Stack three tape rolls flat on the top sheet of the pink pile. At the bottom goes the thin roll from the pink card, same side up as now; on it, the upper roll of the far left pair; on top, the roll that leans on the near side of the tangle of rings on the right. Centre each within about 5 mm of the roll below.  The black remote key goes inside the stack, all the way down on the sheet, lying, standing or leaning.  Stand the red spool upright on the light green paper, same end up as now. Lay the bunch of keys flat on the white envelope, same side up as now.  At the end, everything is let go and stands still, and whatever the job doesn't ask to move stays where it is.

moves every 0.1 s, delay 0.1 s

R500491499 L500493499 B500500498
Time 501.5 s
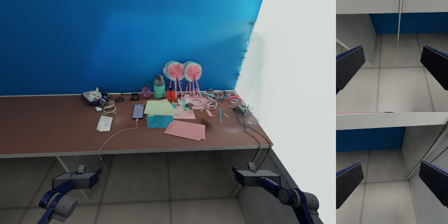C539 R597692369500568574600499501087e600640240 L400693367498568573600500503087e399640238 E500539

R502478501 L500487496
R499459499 L499471495
R496444497 L498458494
R484438497499501500500 L494450494
R474439497496500500500 L490446495
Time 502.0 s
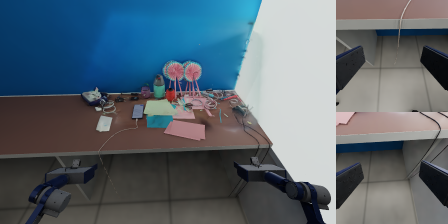C539 R594671363499569572600499502087e598636239 L399675362497568573600500504087e397636237 E500539

R461447497492500500500 L485446497489501500500
R453454497488501500500 L481448498479502500500
R446459499488501501500 L476446502477502500500
R443463500489500501500 L472449502477501499500
R442466498489500500500 L475456503481501499500
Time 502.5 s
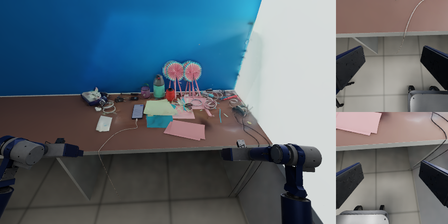C539 R570648360499582557600500503087e580631262 L390648361499587550600500502087e385627265 E500539

R442465498489500500500 L479464503485502500500
R450468499490500501500 L486478501489502500500
R457472500491500501500 L491485501494501500500
R471481501494501500500 L496495499497500500500
R482487501
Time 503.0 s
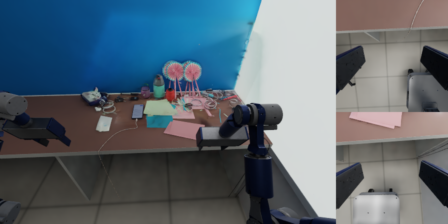C539 R544634357498592540600500503087e561615281 L382634362501595531600499501087e379610287 E500539

R494494502 L500502498
R499497502 L500502498
R501498502 L500502498
R502498503
R502498503
R501498502
R501499502
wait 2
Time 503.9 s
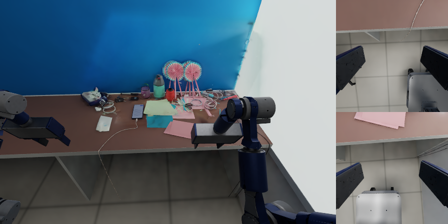C539 R541632357499592539600500502087e558612283 L382634362501595531600499501087e379610288 E500539

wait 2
B505499500
B510499500
B515498500
B518497499
B519496499
B519496499
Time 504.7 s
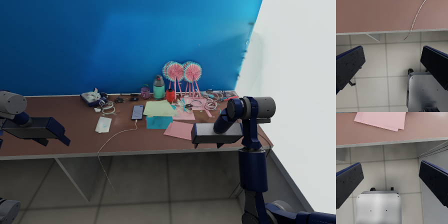C539 R541632357499592539600500502087e559612283 L382635362501595531600499501087e380610288 E500539

B519496499
B518496499
B518496499
B518496499
B519496499
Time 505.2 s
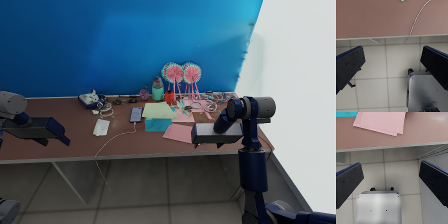C539 R539637358499592539600500501087e555617283 L379639365501595531600499499087e376615291 E500539

B519496499
B519496499
B519496498
B519496499
B519496499
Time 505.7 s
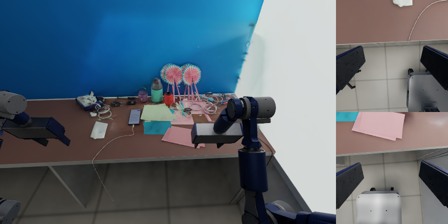C539 R541633360499592539600500502087e558613285 L382636365501595531600499500087e379611290 E500539

B518496499
B518496499
B518496498
B519496499
B519496499
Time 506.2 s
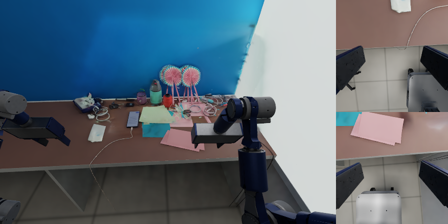C539 R542632359498592539600500503087e561613285 L383635362500595531600499502087e381610288 E500539

B519496499
B519495499
B518495499
B518496499
B518496498
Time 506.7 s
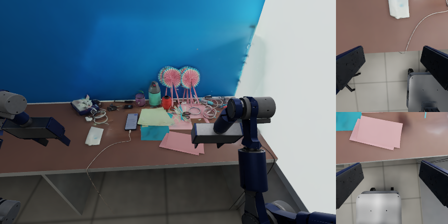C540 R541635358499592539600500503087e559615284 L381637362500595531600499502087e379613288 E500539

B519496498
B519496499
B519496499
B519496499
B519496499
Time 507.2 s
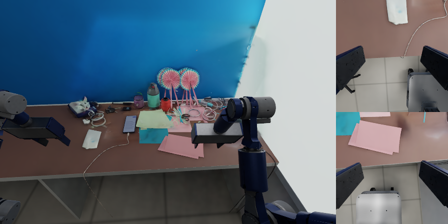C539 R542632358499592539600500502087e559612283 L382634363501595531600499501087e380609288 E500539

B519496499
B518496499
B518496499
B518496498
B519496499
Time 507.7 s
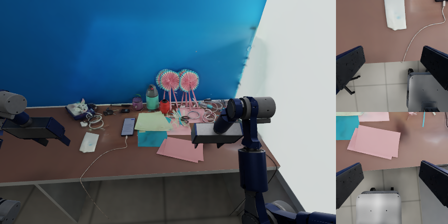C539 R541632360499592539600500502087e558612285 L381635365501595531600499501087e379610290 E500539

B519496499
B519496499
B519496498
B518496499
B518496499
